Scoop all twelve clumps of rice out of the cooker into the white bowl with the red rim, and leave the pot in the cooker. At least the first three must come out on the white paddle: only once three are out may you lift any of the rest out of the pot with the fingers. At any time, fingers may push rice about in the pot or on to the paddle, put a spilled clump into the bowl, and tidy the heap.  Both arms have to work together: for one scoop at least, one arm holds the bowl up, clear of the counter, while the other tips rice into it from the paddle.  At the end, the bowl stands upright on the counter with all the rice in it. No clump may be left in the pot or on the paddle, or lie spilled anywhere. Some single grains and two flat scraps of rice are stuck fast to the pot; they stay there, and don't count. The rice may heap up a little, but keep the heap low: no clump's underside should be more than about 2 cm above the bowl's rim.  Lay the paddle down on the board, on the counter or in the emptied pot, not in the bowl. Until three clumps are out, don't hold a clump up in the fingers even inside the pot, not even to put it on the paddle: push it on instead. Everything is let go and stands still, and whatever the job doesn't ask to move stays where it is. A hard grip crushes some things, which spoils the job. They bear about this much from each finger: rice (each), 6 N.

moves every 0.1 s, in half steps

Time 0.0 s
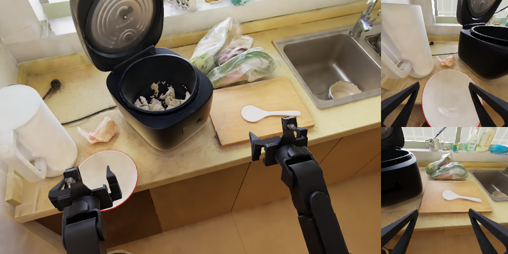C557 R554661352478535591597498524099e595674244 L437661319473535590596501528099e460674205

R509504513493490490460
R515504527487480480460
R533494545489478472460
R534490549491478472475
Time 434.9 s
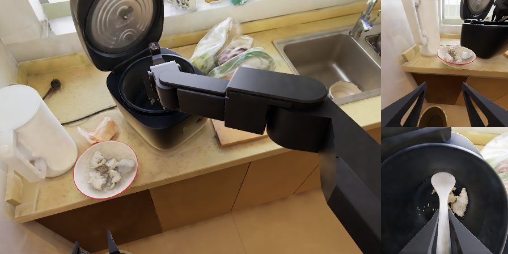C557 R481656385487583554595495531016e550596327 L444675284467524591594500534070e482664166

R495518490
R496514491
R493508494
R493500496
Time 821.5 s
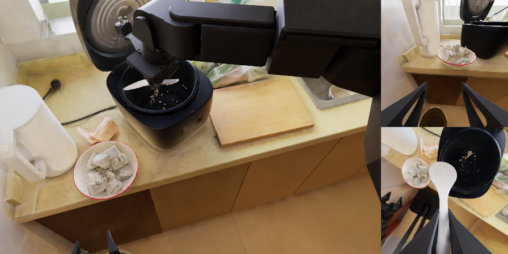C557 R482616351487599509564501577016e563559326 L444674284466524591594501535068e477663165

R496518486
R494516486
R495512488
R498508493
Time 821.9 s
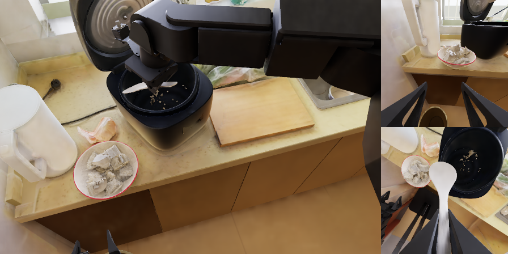C557 R482617350488599509563500578016e562559326 L444674284466524591594501535068e477663165

R501508498
R501506498
R501506498
R501506498
R501504498
hold
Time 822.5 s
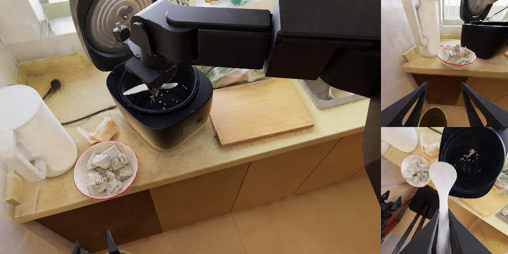C557 R482618350489599509563500578016e562559326 L444674284466524591594501535068e477663165

hold
hold
R548512522505500504490
R597526545511500505490
R645536569513506504490
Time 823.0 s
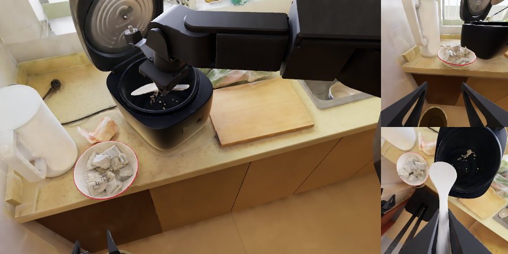C557 R491621353486598513561498579016e571561327 L444674284466524591594501535068e477663165

R649536574513508506490
R635532560513504506490
R628532554513504506490
R635536558513506506490
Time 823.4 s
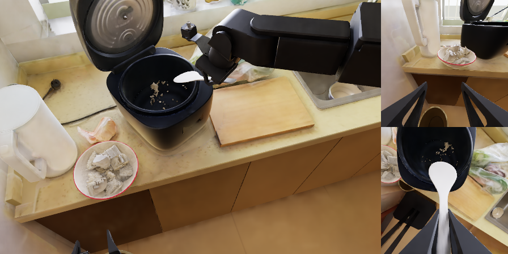C557 R516627366481595523562494578016e595565326 L444674284466524591594501535068e477663165

R639536561513506506490
R631548557513506506490
R622556554514506508490
R608576546512504510490e579562473
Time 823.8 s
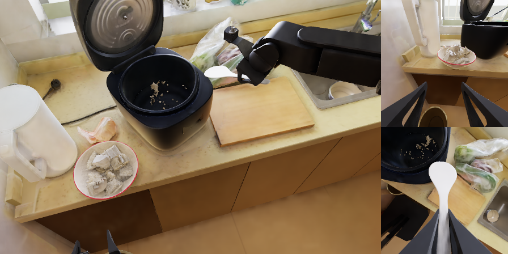C557 R537637376475591533562489578016e613572321 L444674284466524591594501535068e477663165

R602586544509506511490e568568474
R592594543508508515490
R588588548513508514490
R588588548513508514490
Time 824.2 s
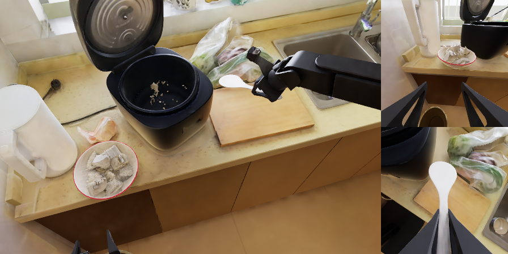C557 R549656382463585539562491578016e621584318 L444674284466524591594501535068e477663165

R593596546511508512490
R597596547510508509490
R601598548510510509490
R586588540508510507490e505560489
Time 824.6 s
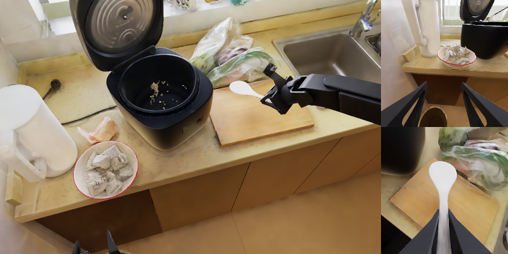C557 R561674388455577545563492578016e623594316 L444674284466524591594501535068e477663165

R569582528505510504490e498558493
R532560520505508512490
R511544518506504508490
R506520516503504503490
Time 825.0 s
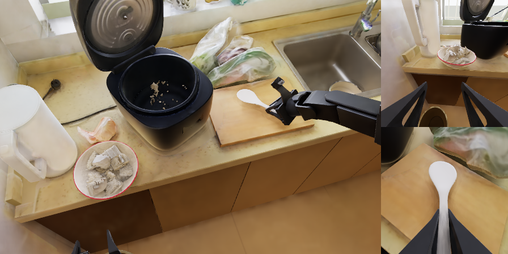C557 R566687389451573547565495576016e621603316 L444674284466524591594501535068e477663165

R511506512
R513492514
R511492514
R511492514
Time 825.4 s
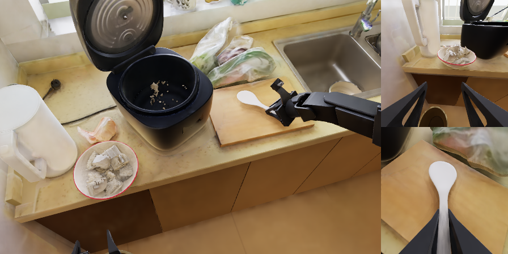C557 R566688389452574547566495575016e621603316 L444674284466524591594501535068e477663165

R509492511
R506492508
R503494505
R505496506
R505496506
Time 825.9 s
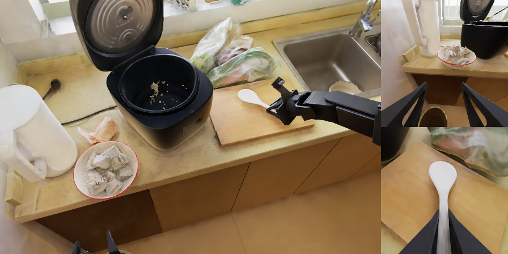C557 R567687390452573548566494575016e621603316 L444674284466524591594501535068e477663165

R503496503
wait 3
R498506499
R500512500502498501490
R502510501
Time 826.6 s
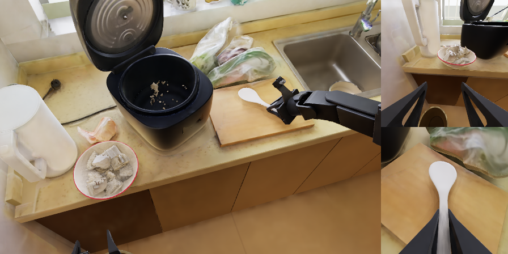C557 R567687391452572549566493575016e621604316 L444674284466524591594501535068e477663165

R501518498
R495524494
R494526492
R495526490498500501490
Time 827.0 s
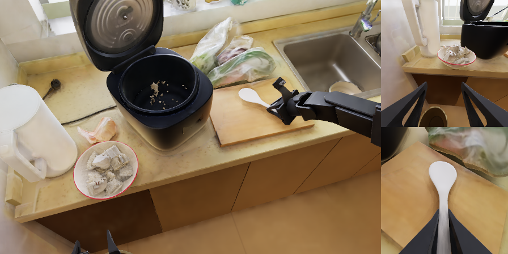C557 R568688392452572550566493574016e620604316 L444674284466524591594501535068e477663165

R496526493
R498526493
R495524494
R495524494
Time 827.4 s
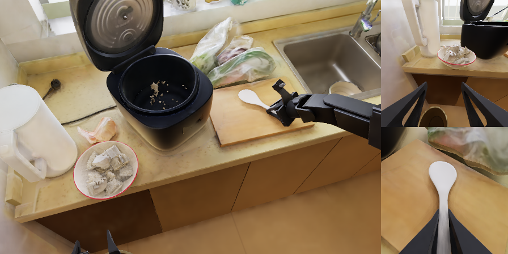C557 R568690392451571550567494574016e619606316 L444674284466524591594501535068e477663165

R496524493
R496528491500498500490
R500500500500500500490
R500500500500500500490
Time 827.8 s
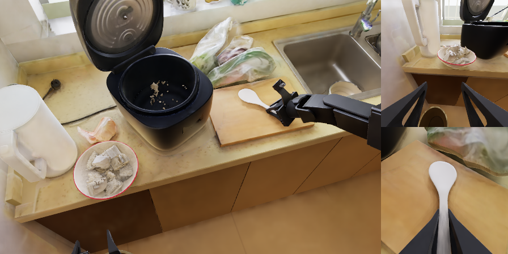C557 R568691393450570551567493574016e619606317 L444674284466524591594501535068e477663165

hold
R501504498
R501504498
R501504498
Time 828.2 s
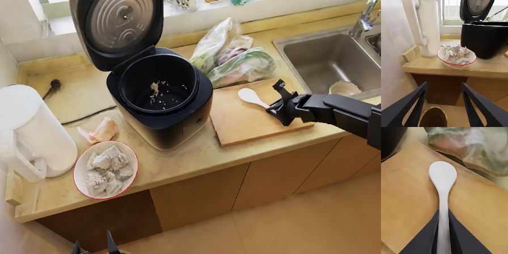C557 R567690393450570551567493574016e619606317 L444674284466524591594501535068e477663165

R501502498500500500535
R501502498500500500535
R501504498500500500530
R501504498500500500510
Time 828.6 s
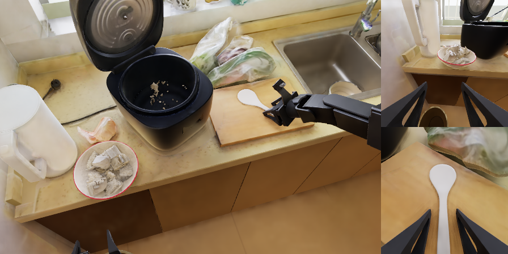C557 R567690393450570551567493574049e619606316 L444674284466524591594501535068e477663165

hold
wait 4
R503482497
R504464495
R511426491
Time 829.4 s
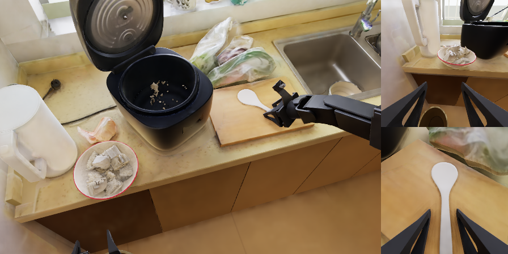C557 R568689390451572550566493575050e621604315 L444674284466524591594501535068e477663165

R516390494
R515362498505500504500
R508360494505500506500
R495408494505498506500e539472472
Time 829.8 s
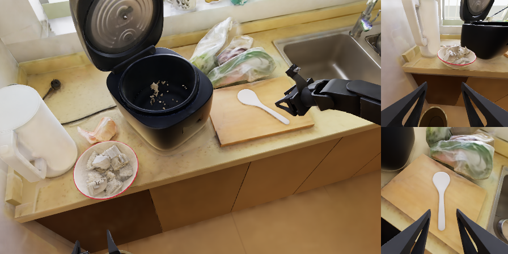C557 R572670389452572550567493574050e631595310 L444674284466524591594501535068e477663165

R491452502507496506500e519494485
R493486502
R497504495
hold
